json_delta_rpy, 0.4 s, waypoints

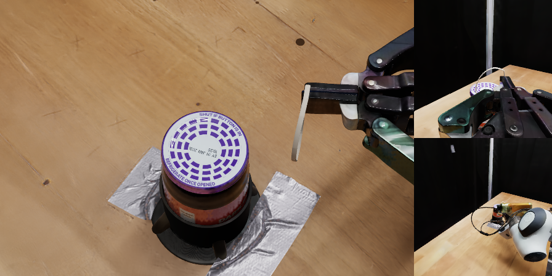R 596 153 183, 69 -73 -2, -73 -69 0, 1. Camera 807 270 572, -30 -34 -89, -74 67 0

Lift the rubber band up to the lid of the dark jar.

{"arm": {"position": {"x": 53.2, "y": -44.6, "z": 5.4}, "rotation": {"roll": -1.0, "pitch": -0.2, "yaw": 1.2}, "grip": 0.00}}
